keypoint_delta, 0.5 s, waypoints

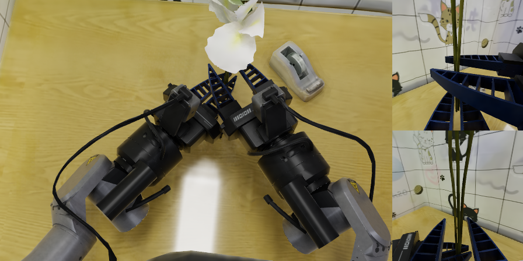R 44 729 341, -52 0 85, 85 -1 52, 36. L 56 780 338, 71 3 71, 71 -6 -70, 8. Camera 920, 0 95 30, 100 0 0

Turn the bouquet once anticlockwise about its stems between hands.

R500501502532500519471501481 L500500501495501504505500493
